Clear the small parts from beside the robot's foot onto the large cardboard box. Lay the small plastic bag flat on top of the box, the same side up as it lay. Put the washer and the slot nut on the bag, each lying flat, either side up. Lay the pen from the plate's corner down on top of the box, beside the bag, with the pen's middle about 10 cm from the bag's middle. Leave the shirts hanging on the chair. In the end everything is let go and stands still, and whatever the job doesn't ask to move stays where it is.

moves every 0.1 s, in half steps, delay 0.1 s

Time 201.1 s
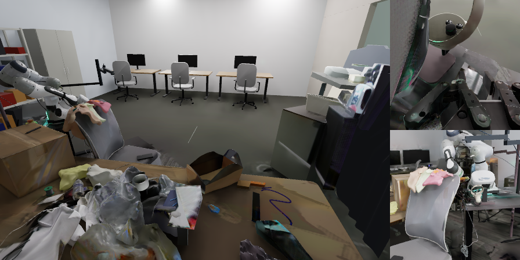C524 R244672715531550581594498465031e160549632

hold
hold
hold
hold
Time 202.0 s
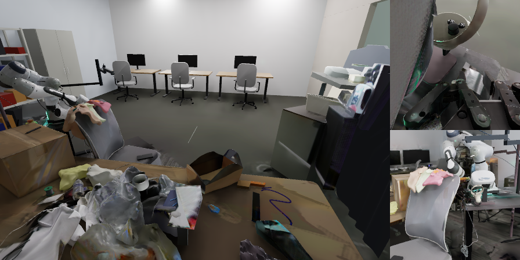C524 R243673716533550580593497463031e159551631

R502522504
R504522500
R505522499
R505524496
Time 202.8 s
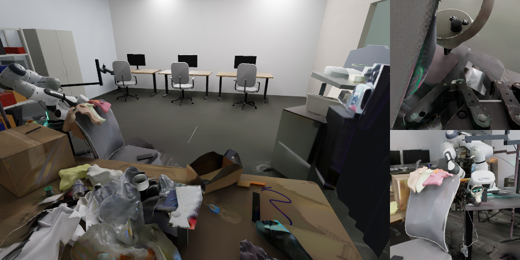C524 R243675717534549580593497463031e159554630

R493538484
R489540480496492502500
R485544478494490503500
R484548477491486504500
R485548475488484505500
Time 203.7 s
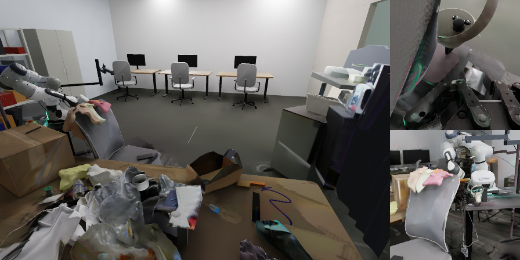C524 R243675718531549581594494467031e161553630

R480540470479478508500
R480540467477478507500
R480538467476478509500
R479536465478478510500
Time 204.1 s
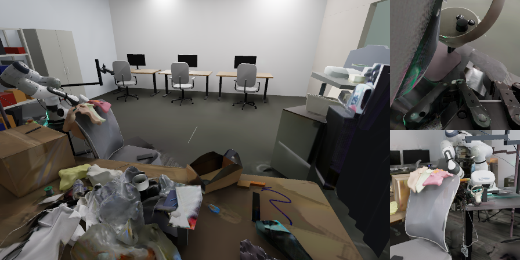C524 R243675718526553581596492475031e166549631

R479534465478478510500
R478534462478480510500
R478534462476480509500
R478534459476480509500
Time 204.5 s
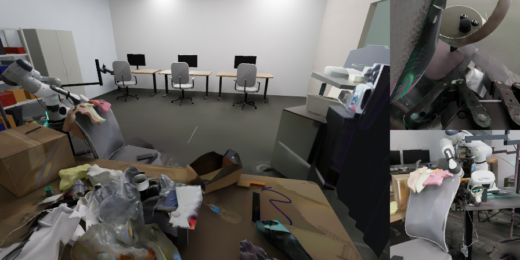C524 R243675719521556580598492481031e170546633

R478532459475480511500
R478532459475480511500
R479530457475478511500
R479530457475478511500
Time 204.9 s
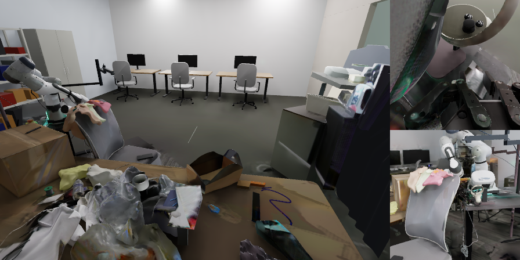C524 R242675719515560579599491487031e175542635

R480530456475478511500
R478528455476480509500
R479526453476480509500
R479524453476480509500
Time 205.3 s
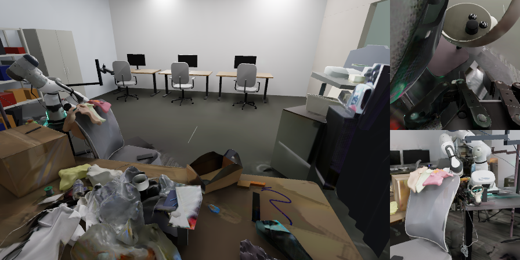C524 R242675719509563577600492495031e180538638

R480524451476480509500
R482522452475480511500
R482522452475480511500
R482520452475480511500e538460543
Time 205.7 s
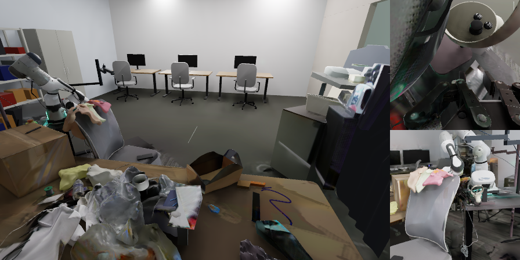C524 R241675719503567574600493503031e183535642

R483520453479484508500e526468534
R485520454483488509500
R487522455486494508500
R488524458489494507500
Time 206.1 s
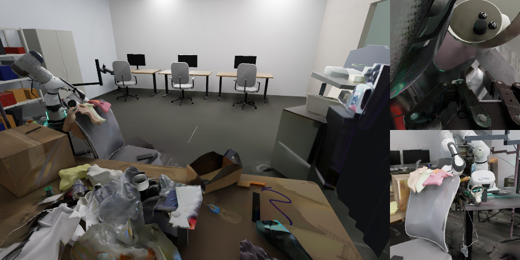C524 R240675718498571571599494509031e186532644

R500500500500500500500
hold
R500498500
hold
hold
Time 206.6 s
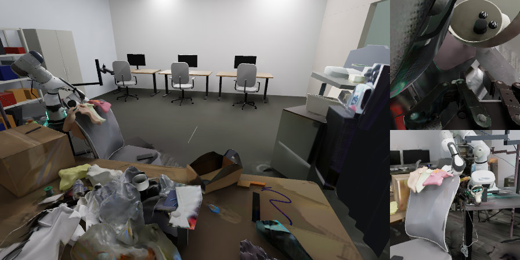C524 R240675718498571571599494509031e185532644

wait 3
R501492498
R502484497500502500500
R504480493503506499500
R505480491505508499500
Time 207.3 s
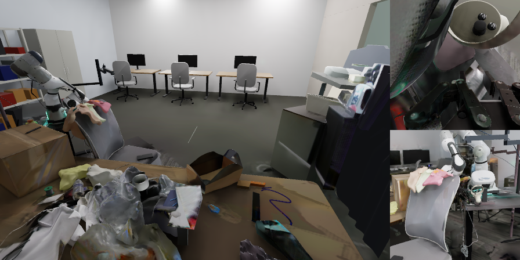C524 R241674718499570571599493508031e184532644

R505478487509512501537
R507478488512512500537
R510478492518516501534
R511478497524518502525
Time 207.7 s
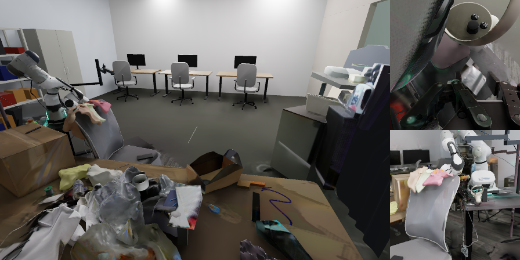C524 R242672716505569572600491502047e179532642

R511486504527520505517
R512494512530520504509
R510502515529518506500
R507508516529516506500
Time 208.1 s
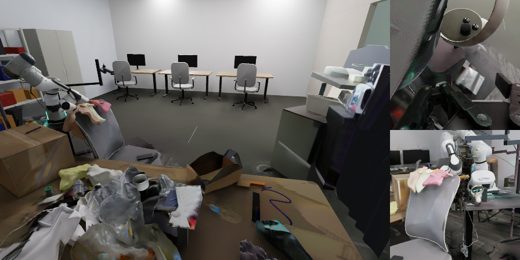C524 R242671716511562577599493491068e173537638

R504510516525512505500
R505510515523510504500
R505510512519508504500
R502508508517506503500
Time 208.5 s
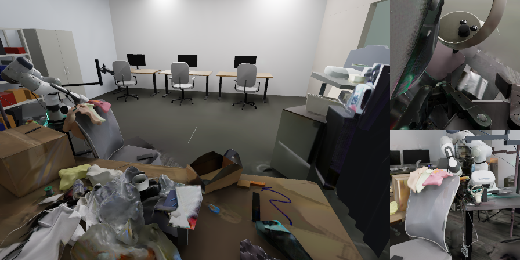C524 R242673718515555582599496484068e170543634

R502506504512504503500
R503502499511502502500
R504500498508502502500
R503500495506500501500
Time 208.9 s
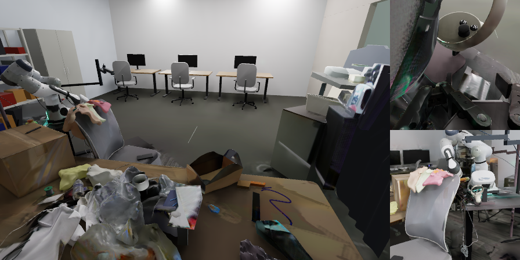C524 R242674719517552583598498482068e169547633

R502500497506500501500
R502500497506500501500
R502500497
hold
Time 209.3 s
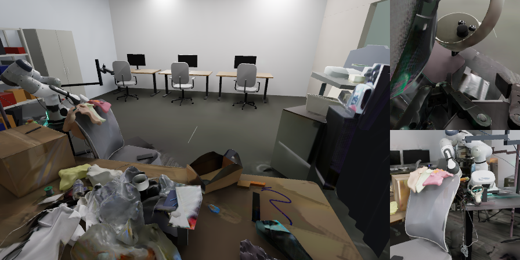C524 R242673719517551584598498481068e169547632

hold
hold
hold
R498506503
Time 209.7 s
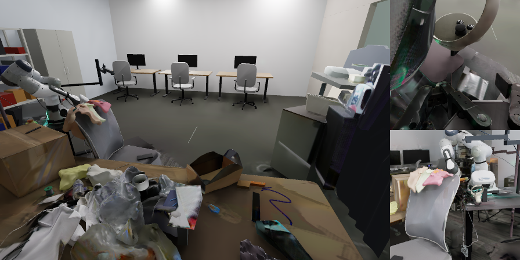C524 R242673719517550585598499481068e169548632

R498514503
R499518502
R499520502
R502518501
R502518501
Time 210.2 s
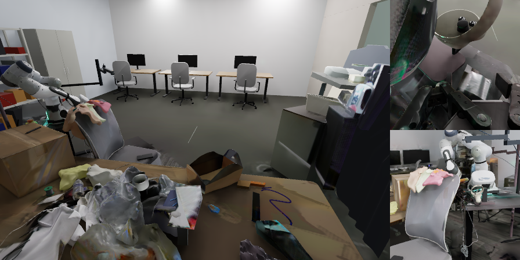C524 R242675719517549585598499481068e170549632

R503516499
R503516499
R503518499
R503520499
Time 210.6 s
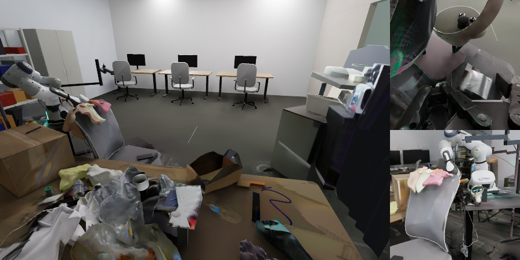C524 R242676719517548586598499481068e170550631

R501522498496498500486
R502526497495500501486
R502524497495500501489e516514496
R498526496494500503500
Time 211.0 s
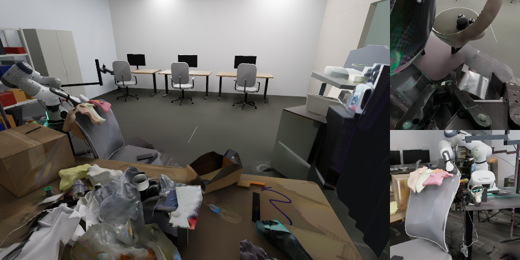C524 R242676719517548586598498482056e170551631

R498528496494500503500
R498528496494500503500
R498528496494500503500
R498528496494500503500
R498528496494500503500
R498528496494500503500
R498528496494500503500
R498522496489496503500
R499522495486494504500
R500520493481490505500
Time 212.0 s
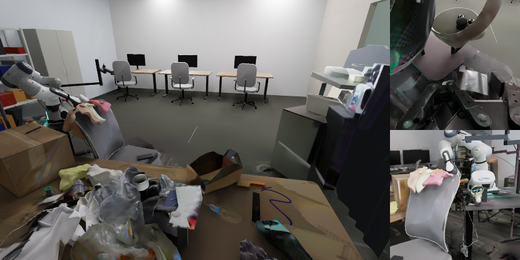C524 R243676719517547586598498482055e171550631

R498518492476486505500
R500516488474484505500
R499516486472484504500
R500516484472484504500
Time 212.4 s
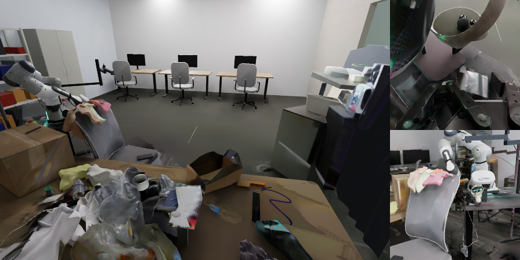C524 R243676720512551585599498487055e175548633

R499516481472484504500
R501516478472484504500
R502516476470486503500
R501514475475490504500
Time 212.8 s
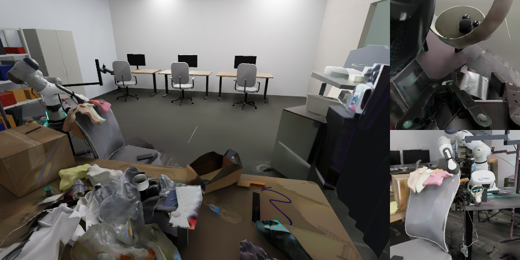C524 R243676721505556583600498495055e180543636

R502514476479494504500
R502514473485504503500
R502514473487512502500
R501514470490520501500
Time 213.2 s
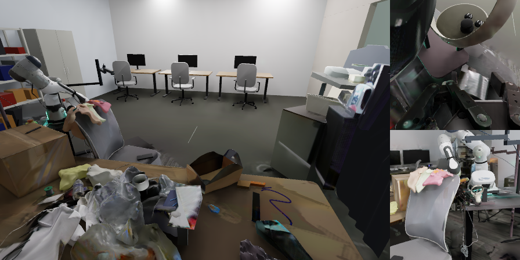C524 R243676721502559580600498499055e183541638

R502514469492526502500
R500514468493530500500
R501512470495532501500
R500514472497532501500
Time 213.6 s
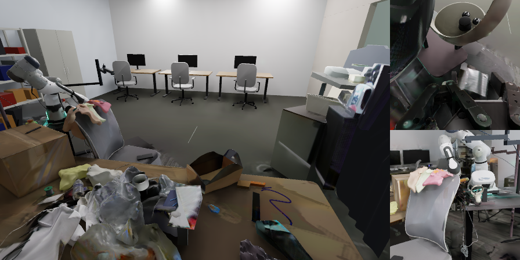C524 R243676719507559581600498493055e180542637

R500516472497532501500
R499518474497530501500
R499518474498530499500
R499516474498530499500e440536479
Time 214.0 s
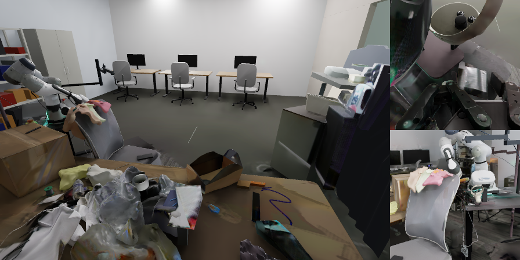C524 R243676718516556581598499482055e173545634

R498520471498530499500
R497520473497524501500
R497520477496516500500
R497524477493512500500
